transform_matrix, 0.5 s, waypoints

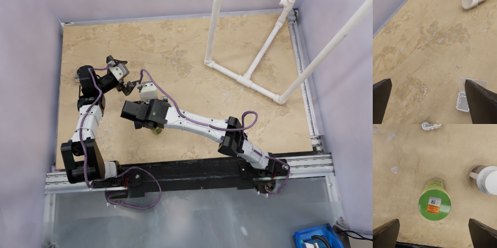R 204 134 166, 48 11 -87, 14 -99 -4, 78. L 392 207 192, 58 -78 -23, -81 -54 -22, 86. Camera -123 19 1215, 27 -1 -96, -6 -100 -1
right matrix: 0.863 0.143 0.485 0.204 0.104 -0.989 0.107 0.134 0.494 -0.042 -0.868 0.166; gripper: 0.078
left matrix: -0.049 -0.811 0.582 0.392 -0.318 -0.540 -0.779 0.207 0.947 -0.223 -0.231 0.192; gripper: 0.086

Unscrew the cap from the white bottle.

right matrix: 0.917 -0.252 0.310 0.210 -0.254 -0.967 -0.034 0.062 0.308 -0.048 -0.950 0.170; gripper: 0.079
left matrix: -0.053 -0.816 0.576 0.390 -0.318 -0.533 -0.784 0.204 0.947 -0.225 -0.231 0.192; gripper: 0.087
